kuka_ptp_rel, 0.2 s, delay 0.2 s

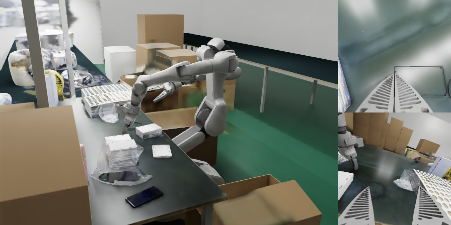R joints -156 7 6 -168 -20 -23 16, 361 -271 185, 93 -3 -36, 9 -94 32, 119. L joints -5 14 112 -63 -129 45 29, 634 -6 16, 31 -15 -94, -43 -90 0, 0. Camera 955 1751 825, -32 -88 -34, -94 34 0

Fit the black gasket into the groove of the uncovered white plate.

L: PTP_REL {A1 -1.56, A2 1.26, A3 -0.72, A4 -2.13, A5 -1.41, A6 0.75, A7 1.51}
